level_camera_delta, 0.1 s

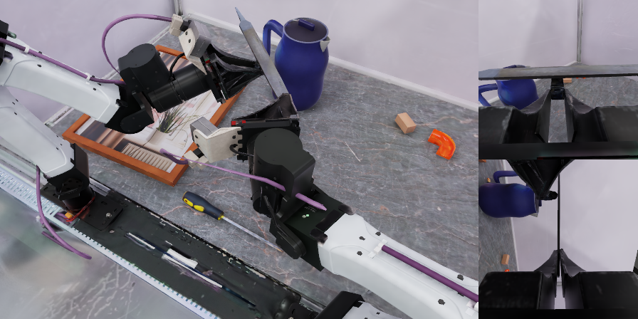R 69 414 450, -6 -1 100, -1 -100 -1, 4. L 26 438 571, 91 -28 31, 34 7 -94, 19. Camera 716, 0 78 62, 100 0 0

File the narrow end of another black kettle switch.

R500500500499500499496 L510498465501511500481
